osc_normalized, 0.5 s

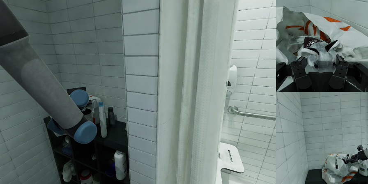R 591 77 472, 68 56 -47, 63 -77 0, 58. Camera -71 -427 798, 93 19 -31, 19 -98 -2

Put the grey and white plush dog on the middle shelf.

[0.047, -0.018, 0.393, -0.001, 0.003, -0.093, 0.54]
